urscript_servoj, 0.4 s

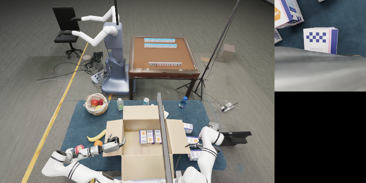R joints 62 -67 -29 -66 17 25 -34, 423 -587 107, -10 12 -99, 88 -45 -15, 83, tips -28 80 131, -43 150 141, -39 72 81, -50 83 67, -67 79 58. L joints -30 -54 -3 -88 141 90 65, 319 188 310, 80 -27 -53, -30 -95 4, 87, tips 27 74 134, 48 149 144, 39 75 76, 52 82 65, 66 79 53. Camera -119 77 1277, 66 -3 -75, -3 -100 1
servoj([1.0788, -1.1704, -0.5106, -1.1524, 0.2880, 0.4436, -0.5938]) # right
rq_move(55) # right
set_thumb([-0.028, 0.080, 0.131]) # right
set_index([-0.043, 0.150, 0.141]) # right
set_middle([-0.039, 0.072, 0.081]) # right
set_ring([-0.050, 0.083, 0.067]) # right
set_little([-0.067, 0.079, 0.058]) # right
servoj([-0.5269, -0.9397, -0.0585, -1.5280, 2.4554, 1.5779, 1.1355]) # left
rq_move(41) # left
set_thumb([0.027, 0.074, 0.134]) # left
set_index([0.048, 0.149, 0.144]) # left
set_middle([0.039, 0.075, 0.076]) # left
set_ring([0.052, 0.082, 0.065]) # left
set_little([0.066, 0.079, 0.053]) # left

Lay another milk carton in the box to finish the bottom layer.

servoj([1.0792, -1.1703, -0.5111, -1.1470, 0.2965, 0.4356, -0.5944]) # right
rq_move(202) # right
set_thumb([-0.026, 0.090, 0.124]) # right
set_index([-0.043, 0.139, 0.142]) # right
rq_move(26) # left
set_thumb([0.026, 0.075, 0.133]) # left
